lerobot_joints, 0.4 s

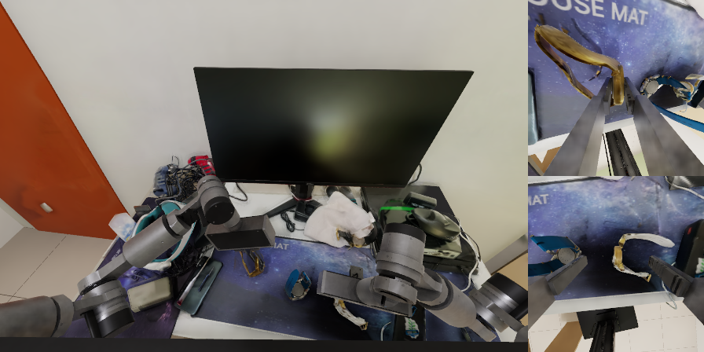R joints 142 -81 -140 -117 35 132 80, 370 -202 101, 33 -9 -94, -25 -97 1, 80. L joints -121 -103 144 -87 -30 99 -59, 469 23 82, -3 -31 -95, -10 -94 31, 14. Torso joints 621. Base. Camera 143 3 716, 74 1 -68, 1 -100 0
{"right_j1.pos": 141.5, "right_j2.pos": -81.2, "right_j3.pos": -140.0, "right_j4.pos": -117.4, "right_j5.pos": 35.3, "right_j6.pos": 131.8, "right_j7.pos": 79.9, "right_grip.pos": 87, "left_j1.pos": -121.1, "left_j2.pos": -102.8, "left_j3.pos": 144.2, "left_j4.pos": -87.1, "left_j5.pos": -29.9, "left_j6.pos": 98.8, "left_j7.pos": -58.6, "left_grip.pos": 15, "t1.pos": 620.9, "forward.pos": 0.0, "left.pos": 0.0, "turn_left.pos": 0.0}

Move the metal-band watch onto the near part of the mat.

{"right_j1.pos": 141.5, "right_j2.pos": -81.2, "right_j3.pos": -140.0, "right_j4.pos": -117.4, "right_j5.pos": 35.3, "right_j6.pos": 131.8, "right_j7.pos": 79.9, "right_grip.pos": 87, "left_j1.pos": -105.6, "left_j2.pos": -102.7, "left_j3.pos": 145.3, "left_j4.pos": -105.3, "left_j5.pos": -19.6, "left_j6.pos": 106.7, "left_j7.pos": -60.6, "left_grip.pos": 0, "t1.pos": 620.9, "forward.pos": 0.0, "left.pos": 0.0, "turn_left.pos": 0.0}
